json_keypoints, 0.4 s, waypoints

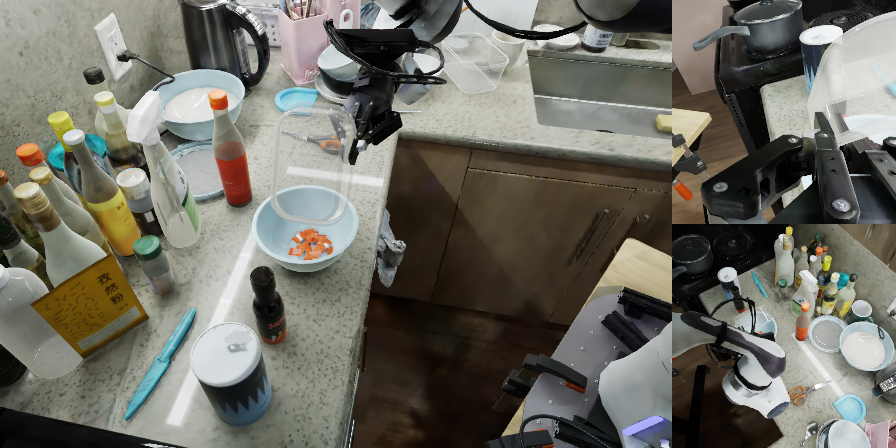R 533 54 206, -35 89 -30, 93 31 -18, 7. Camera 178 492 666, 44 -50 -74, -75 -66 0
{"arm": {"points": [575.0, -52.8, 242.2, 520.3, 49.4, 208.4, 545.3, 57.7, 203.5]}}

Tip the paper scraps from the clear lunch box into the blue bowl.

{"arm": {"points": [575.8, -55.7, 240.7, 524.1, 47.6, 206.8, 543.0, 53.7, 202.6]}}
